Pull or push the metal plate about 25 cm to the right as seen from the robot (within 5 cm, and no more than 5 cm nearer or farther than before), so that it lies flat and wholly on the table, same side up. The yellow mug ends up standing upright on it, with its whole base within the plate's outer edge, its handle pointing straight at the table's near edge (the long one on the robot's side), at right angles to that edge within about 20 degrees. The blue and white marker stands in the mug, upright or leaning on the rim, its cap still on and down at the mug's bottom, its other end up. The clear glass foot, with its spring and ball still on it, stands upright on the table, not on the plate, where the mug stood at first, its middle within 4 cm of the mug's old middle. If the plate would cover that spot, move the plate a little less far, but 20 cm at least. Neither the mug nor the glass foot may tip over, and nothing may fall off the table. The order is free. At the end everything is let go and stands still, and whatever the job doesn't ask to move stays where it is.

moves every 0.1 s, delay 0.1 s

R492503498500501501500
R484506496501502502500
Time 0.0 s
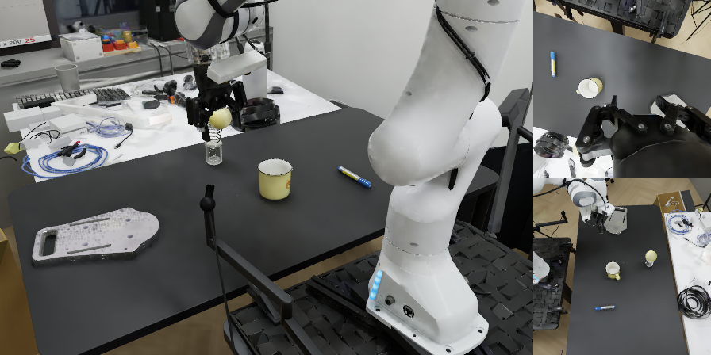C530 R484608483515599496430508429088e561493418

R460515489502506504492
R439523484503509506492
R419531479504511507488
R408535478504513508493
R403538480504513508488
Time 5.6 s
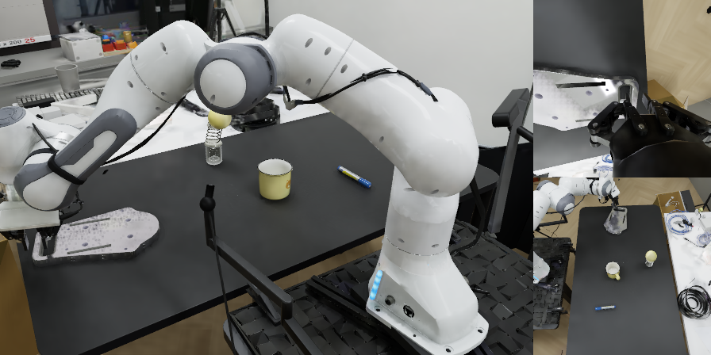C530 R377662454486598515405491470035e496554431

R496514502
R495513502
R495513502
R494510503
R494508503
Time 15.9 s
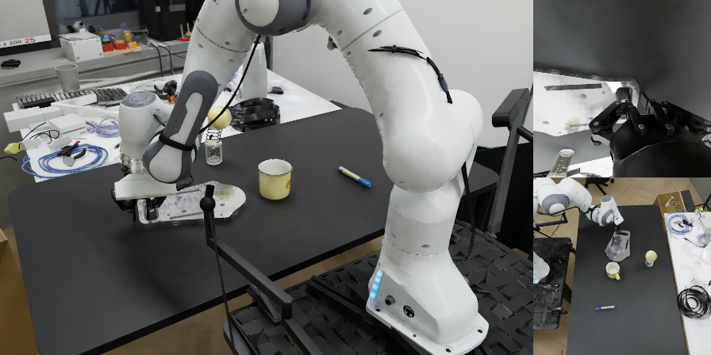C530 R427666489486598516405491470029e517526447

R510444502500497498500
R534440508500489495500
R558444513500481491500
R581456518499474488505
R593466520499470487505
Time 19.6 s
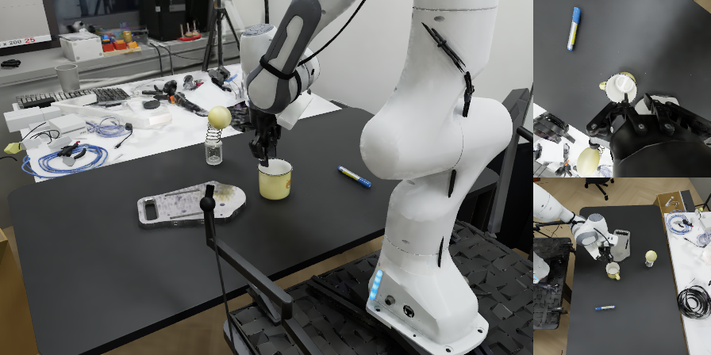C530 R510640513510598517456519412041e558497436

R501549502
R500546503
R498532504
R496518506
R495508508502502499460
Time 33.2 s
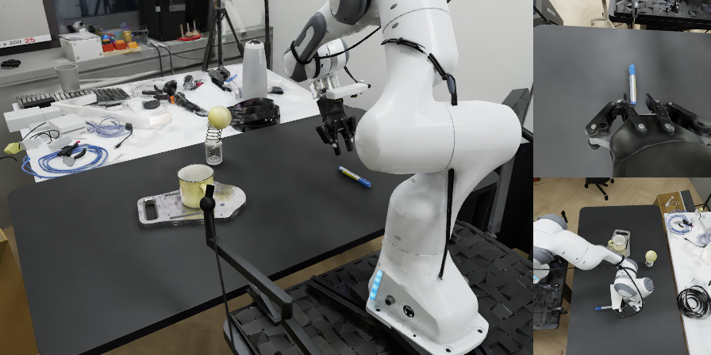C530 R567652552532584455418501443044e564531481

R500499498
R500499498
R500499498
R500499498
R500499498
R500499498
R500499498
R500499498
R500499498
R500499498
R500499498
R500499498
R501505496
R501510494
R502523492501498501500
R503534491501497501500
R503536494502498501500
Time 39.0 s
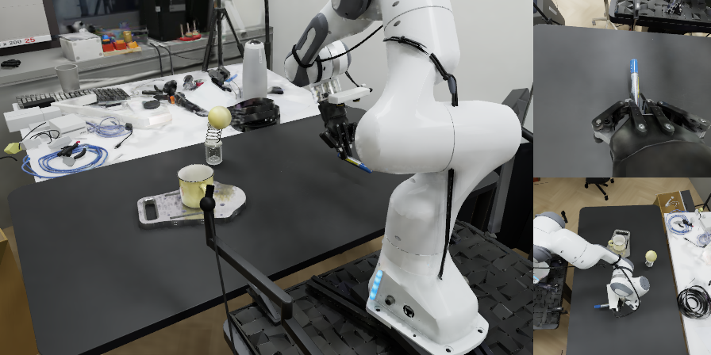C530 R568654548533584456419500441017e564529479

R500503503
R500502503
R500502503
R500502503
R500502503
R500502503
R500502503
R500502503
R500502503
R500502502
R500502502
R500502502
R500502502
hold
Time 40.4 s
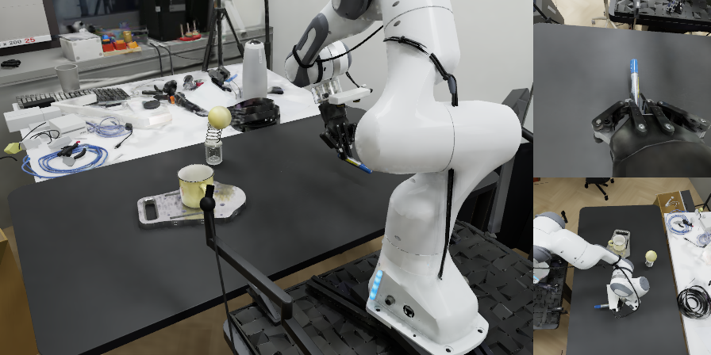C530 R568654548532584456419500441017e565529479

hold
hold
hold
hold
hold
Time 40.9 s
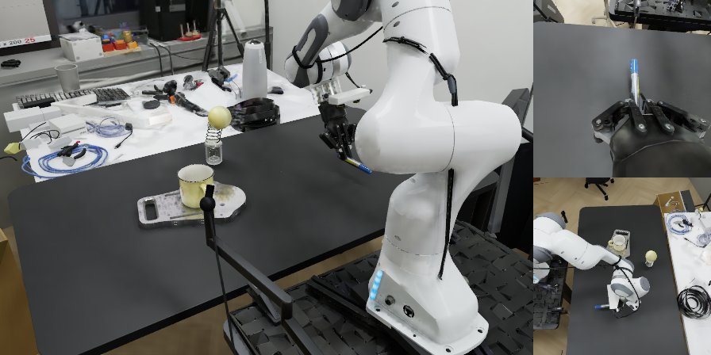C530 R568655549532584457419500441017e564529479

hold
R494496496501499502490
R488494494501497503490
R470486487504493508490
R454478479506490513490
R435467467508485518490
R424457457510482522490
R419452450511480524490
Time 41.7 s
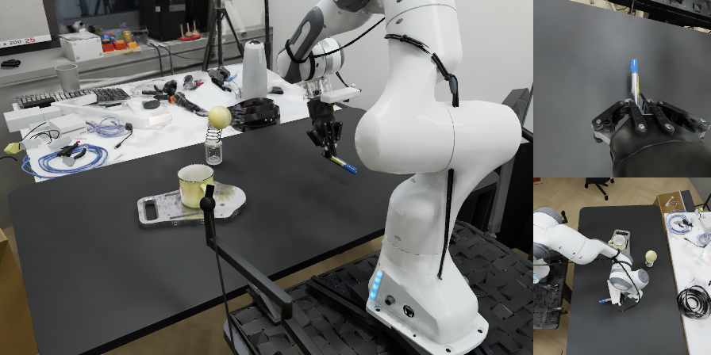C530 R553652548524590464427493433017e564523475

R420451446512479524490
R424452444512479524490
R426455444512479524490
R428457445512479524490
R429458447513479523490
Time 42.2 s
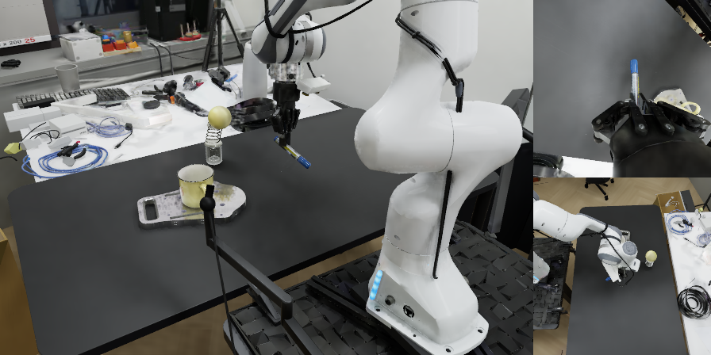C530 R518636535498598480451482415017e563507457

R430460449513479523490
R430461451514479523490
R431462452514479522490
R431463454514480522490
R431463455514480522490
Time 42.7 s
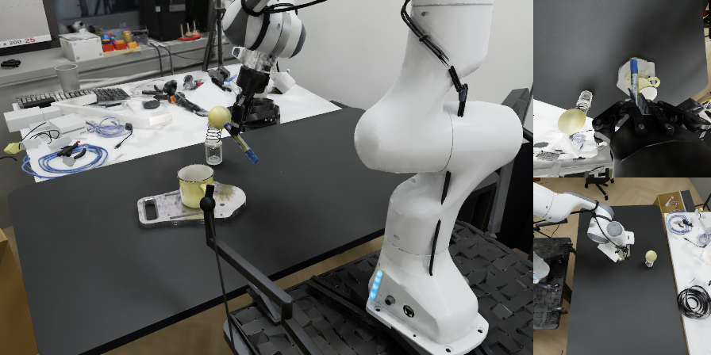C530 R484621521468594490482483403017e561499442

R430464456514480522490
R435478459514481520490
R440493462513482519490
R467521473510487512490
R489545484506492506490
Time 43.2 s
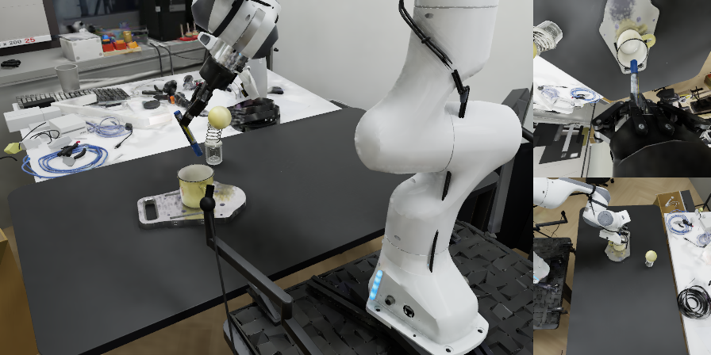C530 R455610507442581492509496400016e557498437

R507563494503496501490
R512570497
R511564497
R509557497
R507543497
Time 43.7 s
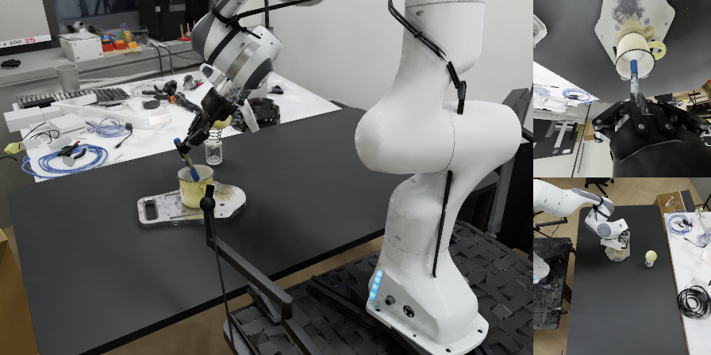C530 R455629506440579492513500401016e555503448

R505531498
R502517499
R500508499
R499503499
hold
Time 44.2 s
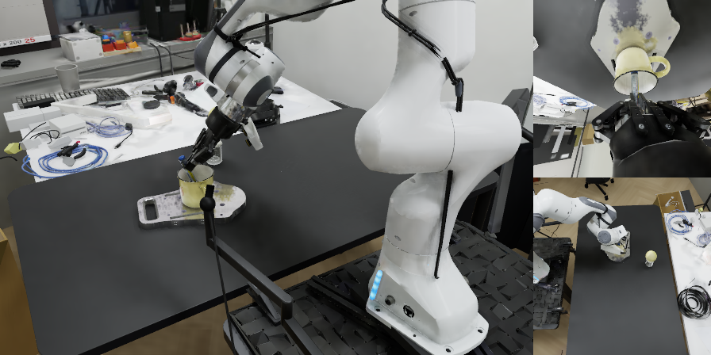C530 R457639505440580491514499401016e555507456

R500500498
R500501497
R500501497
R501501496
R502501497
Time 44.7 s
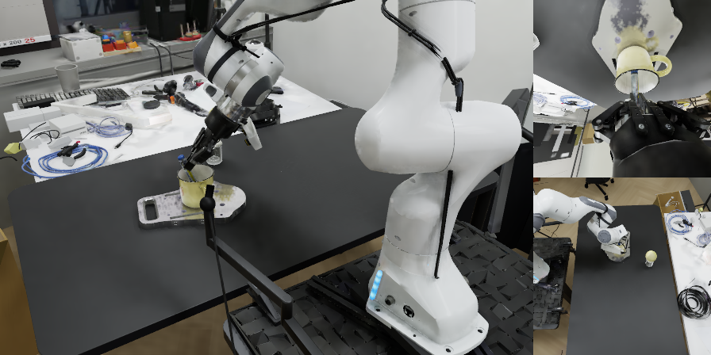C530 R456638506440580492514501401016e555508456

R503502497
R503501498
R503501498
R502500499
hold
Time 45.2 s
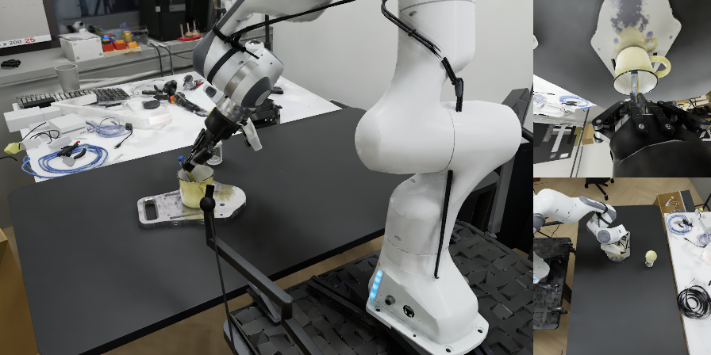C530 R457639505440580492514501401016e555508456

hold
hold
R500499500500500500519
R500499500500500500519
R500499500500500500518
R500499500500500500510
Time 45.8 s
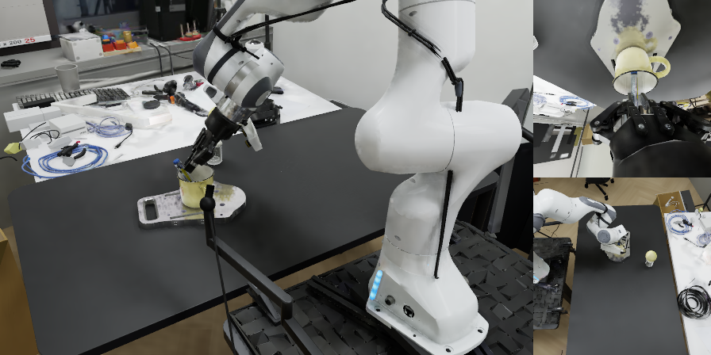C530 R457639505440580492514501401030e555507456

R504493500
R508486501
R520471505
R531457507500500501500
R546460522499501505525
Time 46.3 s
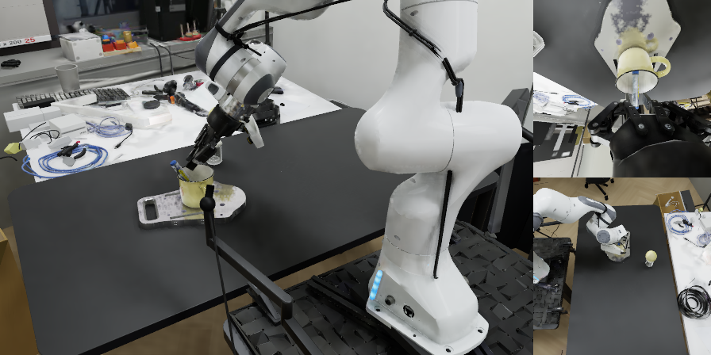C530 R459636507440580493513502401035e556506454

R558469536498503508525
R562486550498503512539
R560500560497503514530
R547510569497503515529
R533516577497503516520
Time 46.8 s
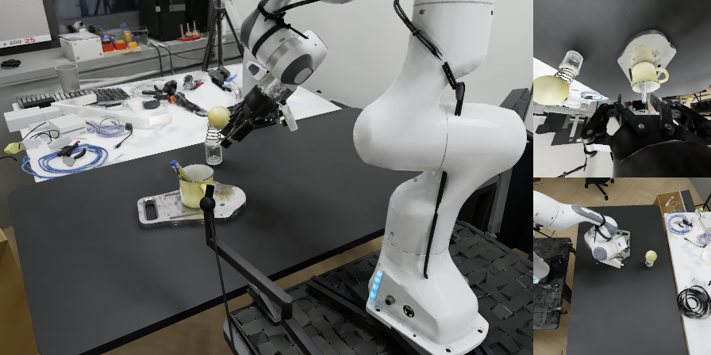C530 R481628523432574497508503400071e565503451

R517521584497502516512
R509527589497501515500
R504533590497500514500
R502538591497500513500
R493549577497499511500
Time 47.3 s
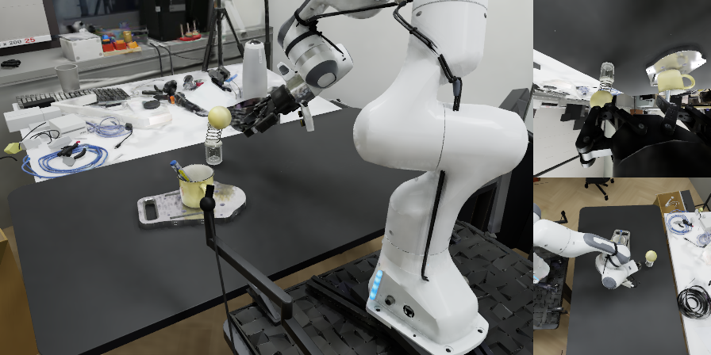C530 R491633552421562500502503400088e573516468

R485558563497499509500
R480555540497499506500
R477548522498498503500
R482532511499497501500
R489519507500497499500
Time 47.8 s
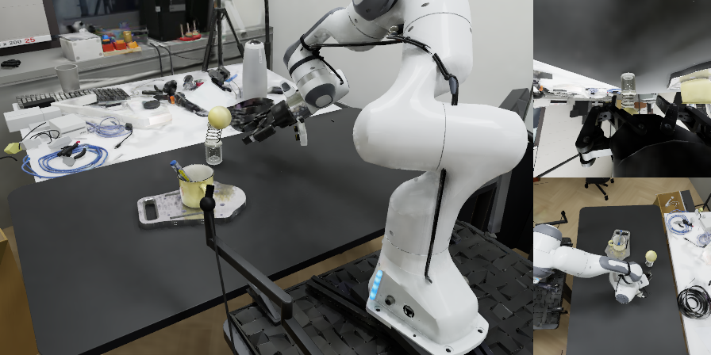C530 R487648569415553501500501400088e576536484

R496511506500497499500
R500508505500497498500
R501509503500498498500
R501510501499497498500
R500510500
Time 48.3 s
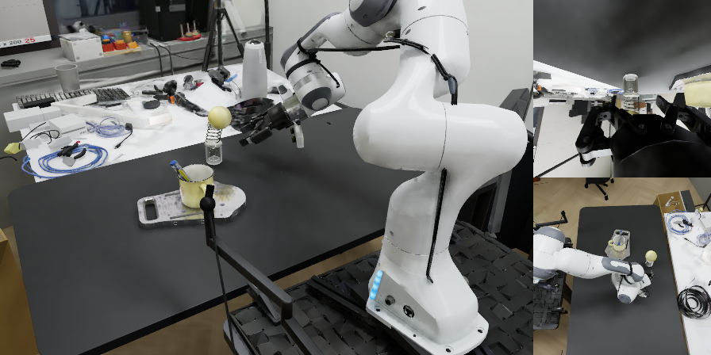C530 R486650570415553501500502400088e574540486

R498507499
R498503500
hold
R500498500
R501497500
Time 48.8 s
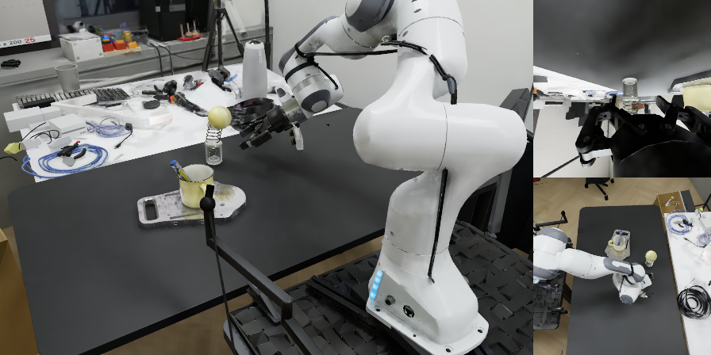C530 R485653570416554498503501400088e573542487

R501498499
R501499499
R501499498
R501499498
R501499498
R501499498
R501499498
R501499498
R501499498
R501499498
R501499498
R501499498
R501499498
R493503499
R486507499
R469515500
R453524502
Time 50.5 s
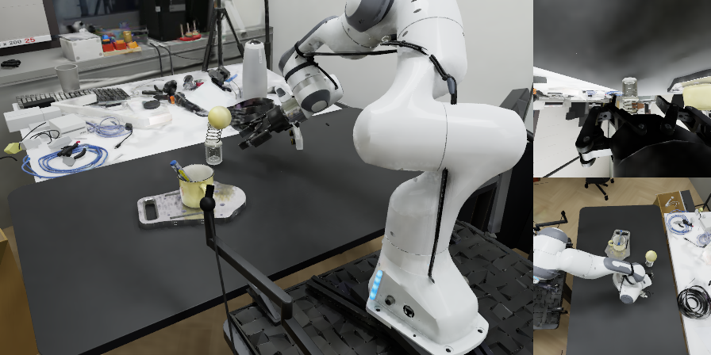C530 R484653570416554497503500400088e572543487

R446528505
R445529510501503500500
R454525514501504500500
R464520516501504501500
R477514518501504501500
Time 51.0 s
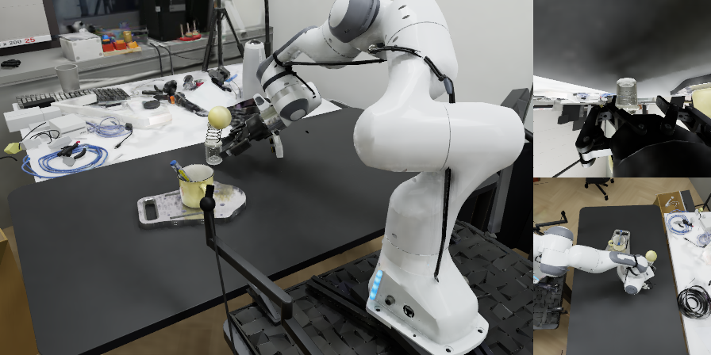C530 R467659566417555495506499400088e565549489

R487510518502504501500
R492508517502504501500
R494507515501504501500
R494507513501504500460
R494507512501504500460
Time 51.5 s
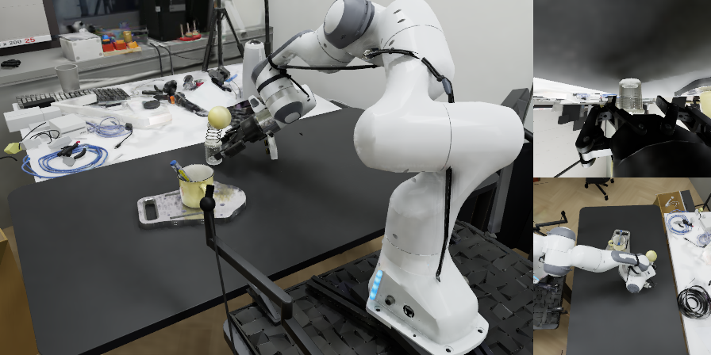C530 R465660568416554496505500400086e563552489

R494507510501503500460
R495505507501502501460
R496503504500501500460
R498501502500501500460
R500497500500500500460
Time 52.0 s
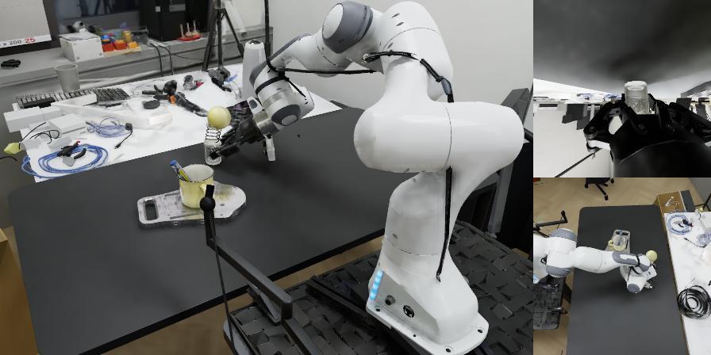C530 R464662571416554499502501400053e562554490

R501494499500500500460
R501487499
R501479499
R501476499
R502474498
R503476497
R504480495
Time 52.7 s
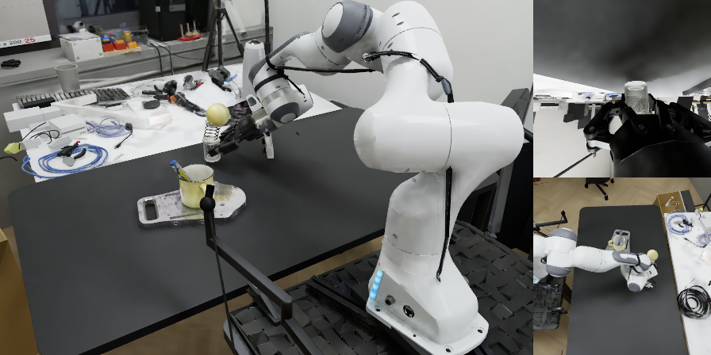C530 R463659572416554499501501400053e562554490

R504484494
R504486493
R504487492
R504487492
R504488492
R504491492
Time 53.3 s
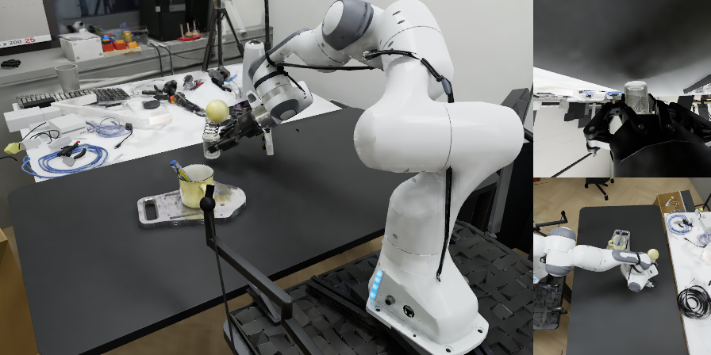C530 R463657572416554500501501400053e562552489

R504494493
R503498495
R502500497
hold
R498500501
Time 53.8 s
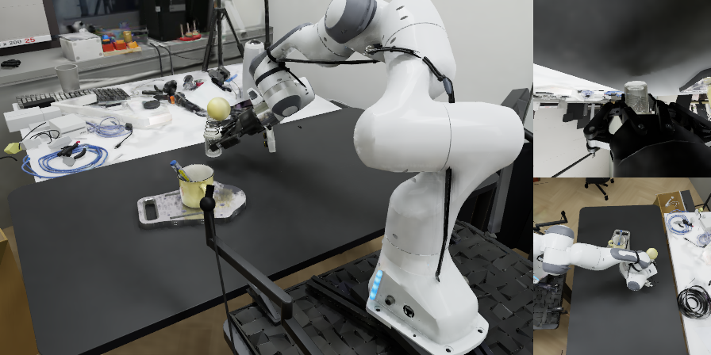C530 R464655570416555499502500400053e563549488

R497500502
R497499502
R498500502
R498500503
R499500503
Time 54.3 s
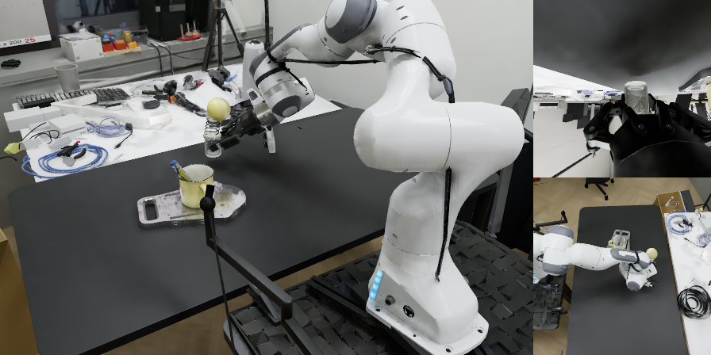C530 R464655570416554498502500400053e563549488

R499500503
R499500503
R499501503
R499501503
R499502502
R499502501
R499503501
R499503501
R499502501
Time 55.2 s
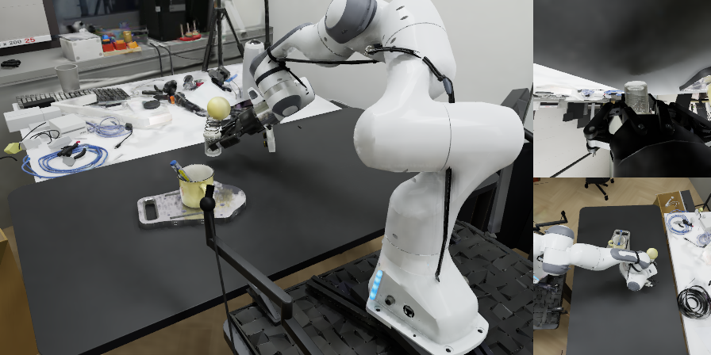C530 R464654570416554499502500400053e563549488

hold
hold
hold
hold
hold
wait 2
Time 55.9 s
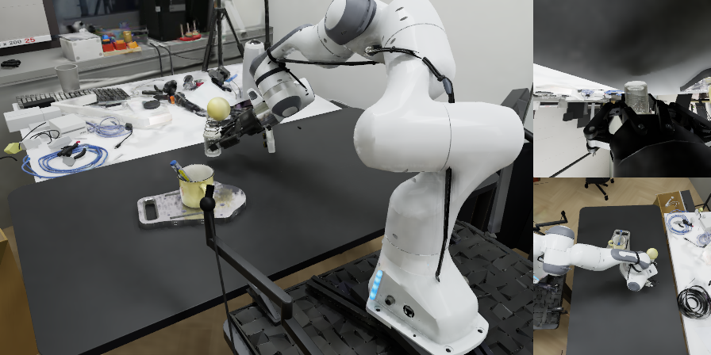C530 R464655571416554499502500400053e563549489

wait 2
R504501497
R507501494500499499490
R515501485500498499490
R523501477500496499490
R536500464499494499490
R547497453499493499490
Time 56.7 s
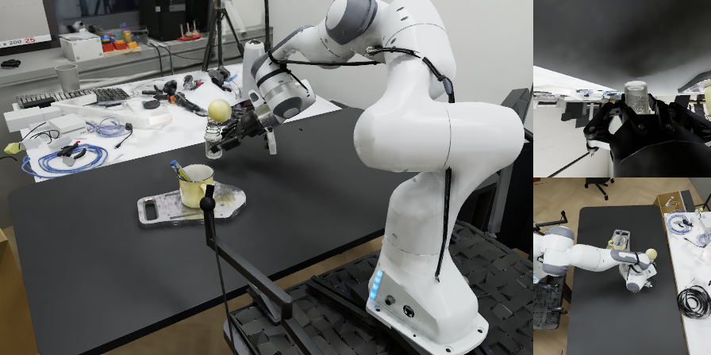C530 R466656569416554497504501400053e564549489

R556493443499492499490
R561491436499491499490
R562489431499490498490
R562490428499490498490
R562490427500490497490
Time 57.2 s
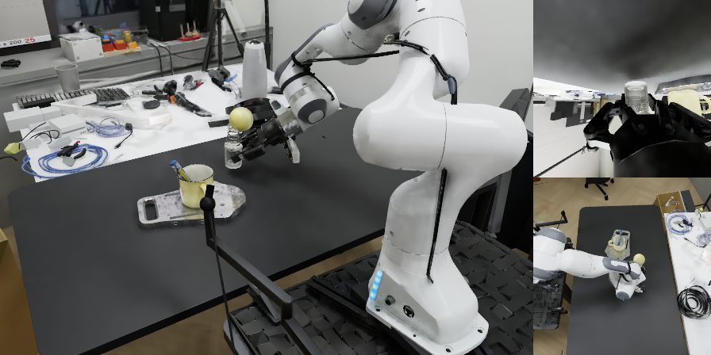C530 R483657554415552490513501401053e575540486

R562491426500489497490
R562492426500489496490
R561493428499489496490
R554497436499490496490
R548501443499491496490
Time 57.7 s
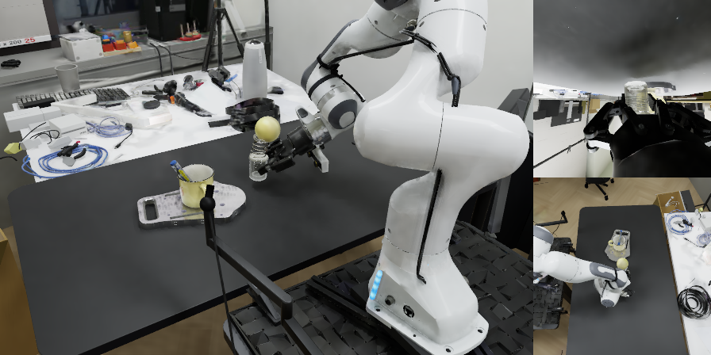C530 R502657534416552481523502403053e585530480

R534506457499493497490
R523510468499495497490
R514510477500496497490e510498496
R509510482500497497490e510501498
R507507486500498498490
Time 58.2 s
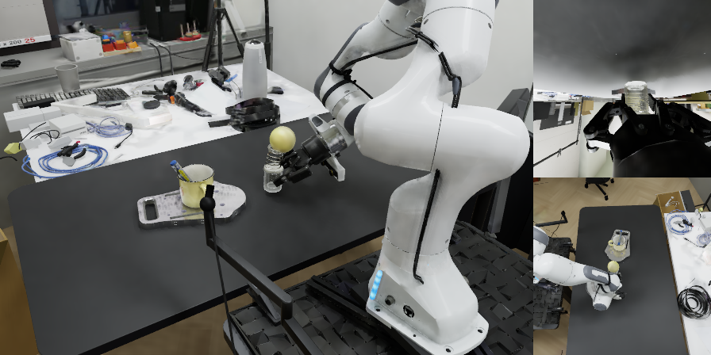C530 R510660525418553477528502404053e588528477

R506506489
R506505490
R505504491
R505504491500499497490
R504503492
